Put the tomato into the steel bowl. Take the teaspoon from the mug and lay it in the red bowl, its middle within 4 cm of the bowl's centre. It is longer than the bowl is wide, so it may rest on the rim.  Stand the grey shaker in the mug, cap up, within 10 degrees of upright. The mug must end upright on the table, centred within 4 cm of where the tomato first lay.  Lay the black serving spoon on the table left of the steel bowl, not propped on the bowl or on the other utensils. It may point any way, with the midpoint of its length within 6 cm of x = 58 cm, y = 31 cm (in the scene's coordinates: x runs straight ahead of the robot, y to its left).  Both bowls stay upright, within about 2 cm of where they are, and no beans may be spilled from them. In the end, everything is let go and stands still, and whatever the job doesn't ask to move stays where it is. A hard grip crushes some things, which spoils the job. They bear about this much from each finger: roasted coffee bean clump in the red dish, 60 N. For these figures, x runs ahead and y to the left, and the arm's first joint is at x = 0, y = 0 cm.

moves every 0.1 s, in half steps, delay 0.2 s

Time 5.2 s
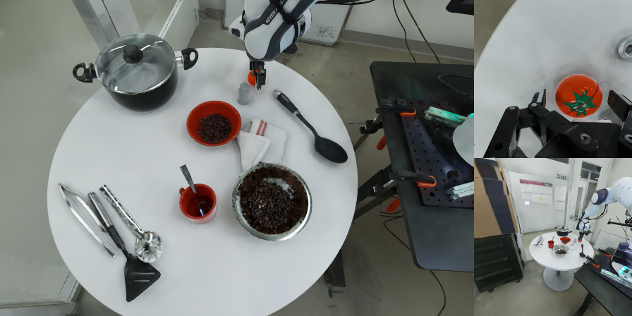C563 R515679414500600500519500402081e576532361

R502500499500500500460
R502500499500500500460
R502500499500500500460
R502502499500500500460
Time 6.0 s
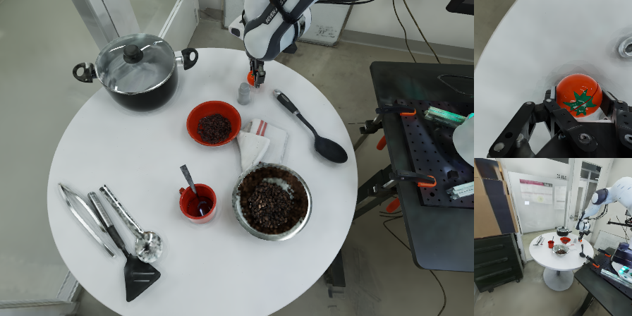C563 R515679414500600500519500402054e577530360

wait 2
R502482499
R502464499
R503418498
R503374498
R507342480
R516328458
R526358405498500494490
R532394360498500491490
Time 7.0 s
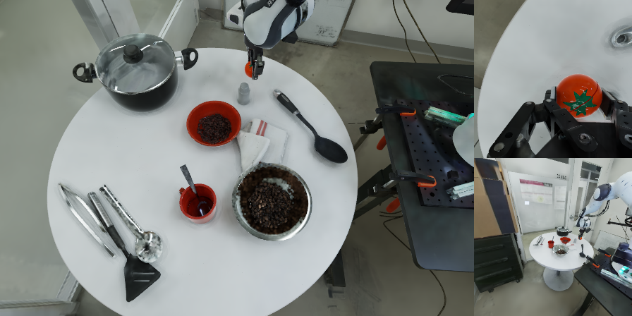C563 R512664414497600500519501402054e579521357

R539434323500502490490
R542458307503502490490
R541466309505502494490
R538468315506504495490
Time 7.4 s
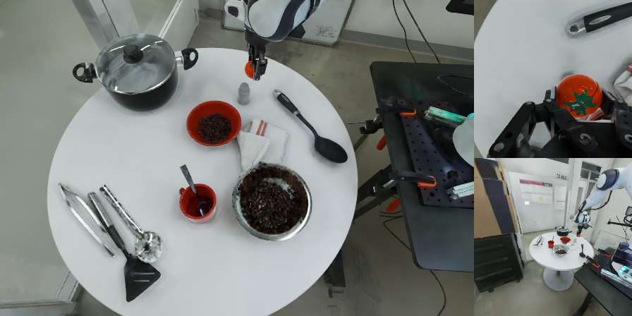C563 R513654391498600497520498402054e584508347

R536464322505504496490
R533462325505504496490
R528462325504504499490
R526464325504504499490
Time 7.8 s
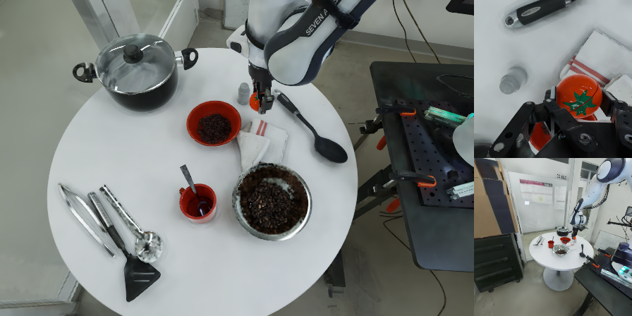C563 R515653361500600498520498402054e586502333

R524466323504504499490
R523468322504506499490
R521468326503506500490
R518470328503504500490
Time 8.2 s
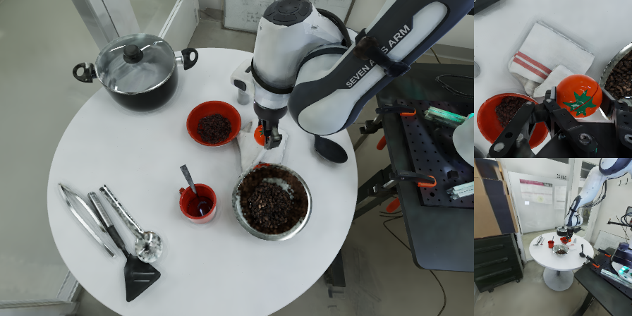C563 R517651332500600498520498402054e589498321

R516490355
R511510379506504501490
R506552428506506501490
R498592464506506501490
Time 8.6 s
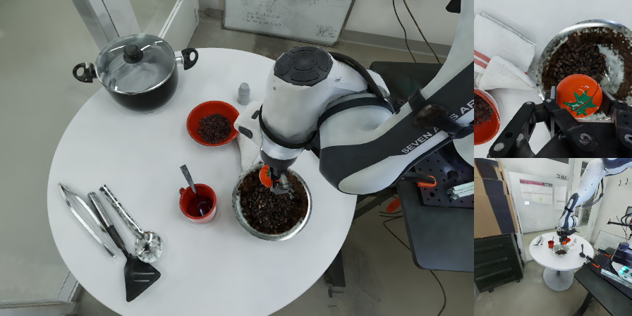C563 R520650306500600498520498402054e591498311

R492604493504504499490
R486604505504504499490
R481582504
R481560502
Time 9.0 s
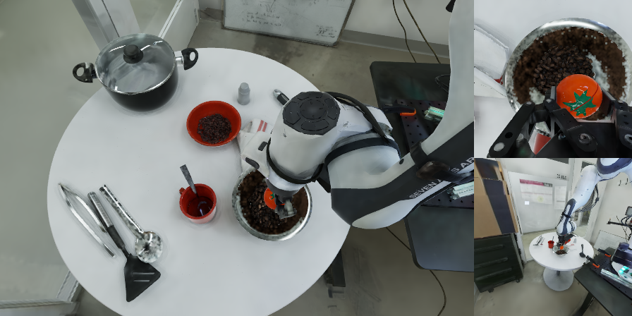C563 R522665301500600500520500402054e585505306

R482542499
R485532496
R485520496
R485510496
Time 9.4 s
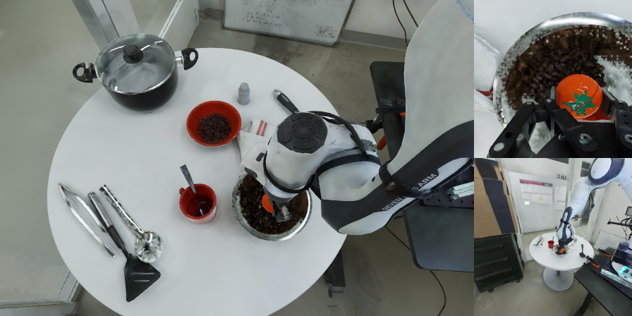C563 R522672302500600500520500402054e581511306

R486502498
R486500498
R487500500
R489500498
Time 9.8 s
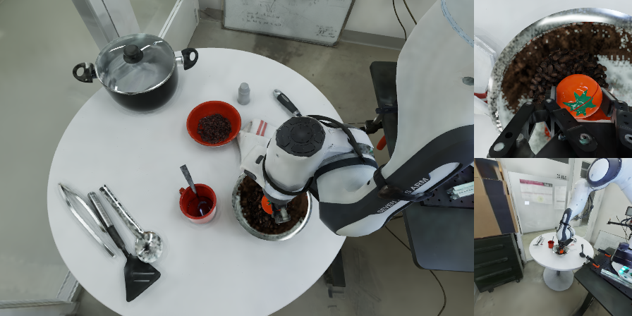C563 R522673301500600500519500402054e580513306

R494500499
hold
hold
hold
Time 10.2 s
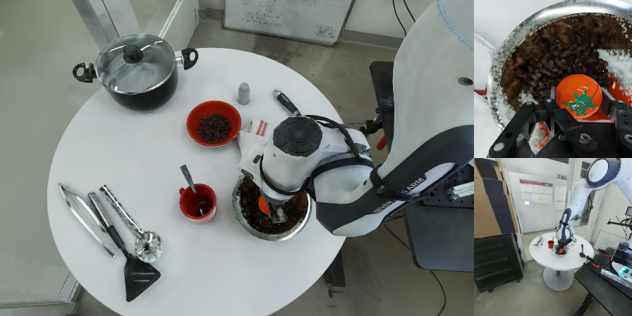C563 R520673301499600500518500402054e579513306

hold
hold
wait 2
R503500500499500498523
R503498500499500498523
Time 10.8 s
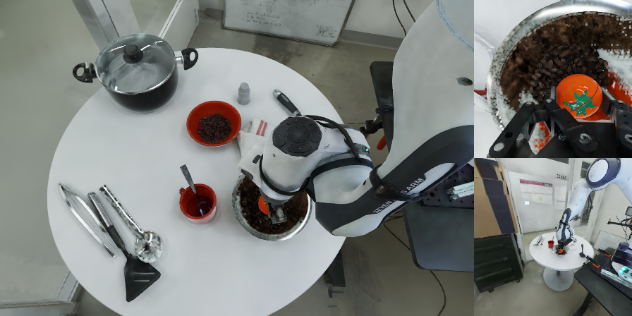C563 R520673301500600500518500402054e579513306

R503498500500500500523
R500496500500500500517
R500478500500500500509
R500460500
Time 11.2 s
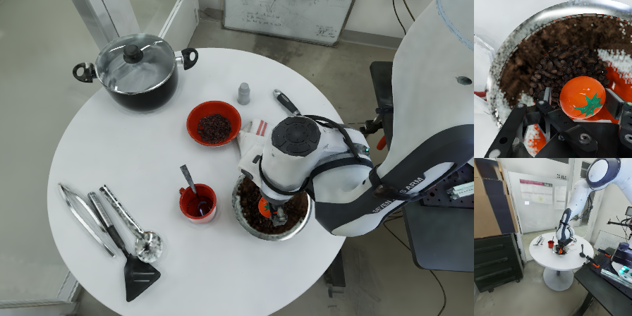C563 R520673301500600500517500402077e580513306

R500420500
R501382502
R501350504501500502492
R505332504503500500492
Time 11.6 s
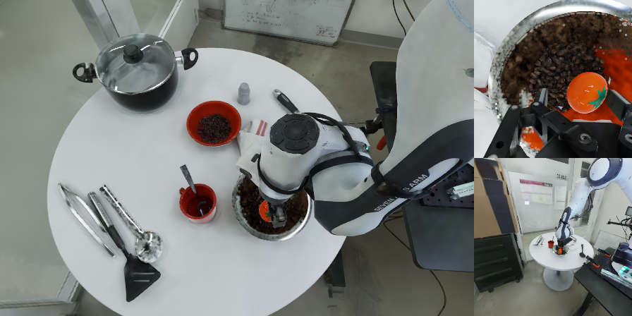C563 R519668301501600499517499401078e583509307

R482354496503498500488
R458384487503498500495
R413432478503498500490
R374470473504500499494
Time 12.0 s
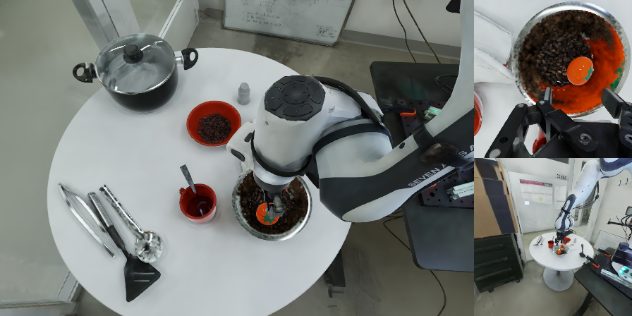C563 R513645299500600498517498402063e590499308

R346496469506500501487
R332514467506500501493
R343524471506498501490
R357528477507498500500
